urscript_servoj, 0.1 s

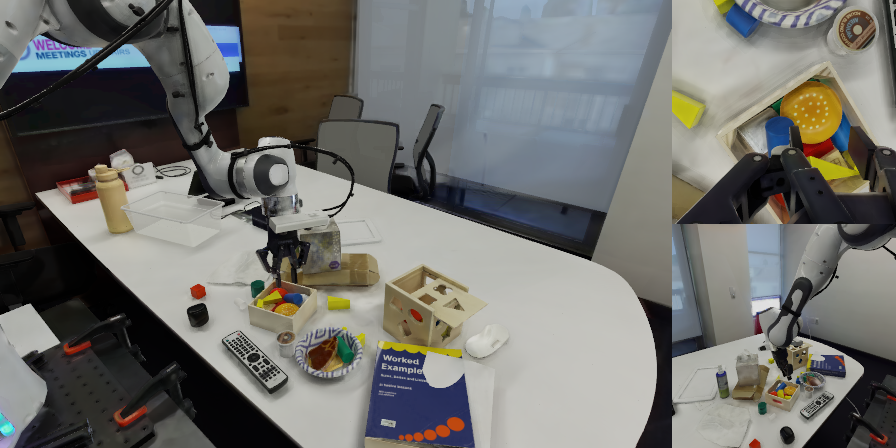R joints 5 43 -2 -110 -15 142 -57, 562 -4 128, -16 -20 -97, -94 32 9, 39. Camera 34 -595 659, 70 57 -43, 63 -78 -1
servoj([0.0841, 0.7495, -0.0413, -1.9249, -0.2661, 2.4764, -0.9972])
rq_move(141)

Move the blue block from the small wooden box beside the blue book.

servoj([0.0897, 0.8701, -0.0411, -1.7804, -0.3005, 2.4607, -1.0557])
rq_move(143)
